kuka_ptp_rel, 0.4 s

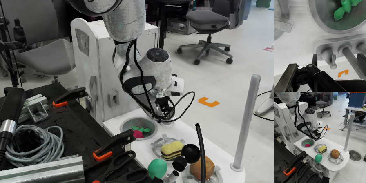R joints -3 80 18 -83 16 182 -20, 683 162 79, 32 29 -90, -8 96 28, 71. Camera 125 -512 663, 48 73 -49, 84 -54 0

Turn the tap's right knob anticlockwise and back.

PTP_REL {A1 0.47, A2 1.80, A3 -0.07, A4 2.79, A5 -0.06, A6 -0.85, A7 -0.10}
